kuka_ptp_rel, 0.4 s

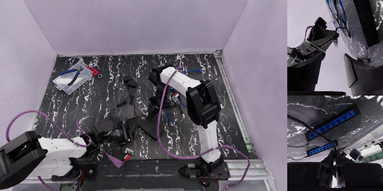R joints 30 123 99 -86 -22 91, 244 -55 81, -46 15 -88, -82 -46 35, 3. L joints -53 73 13 41 14 115, 205 16 108, 36 -87 -33, 19 42 -89, 48. Camera -117 -14 843, 53 -1 -84, -2 -100 0

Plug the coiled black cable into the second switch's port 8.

R: PTP_REL {A1 0.12, A2 -0.30, A3 -0.01, A4 -0.14, A5 -0.05, A6 0.24}
R: GRIP(0.0)
L: PTP_REL {A1 1.14, A2 11.04, A3 0.48, A4 13.92, A5 3.20, A6 -4.97}
L: GRIP(48.0)
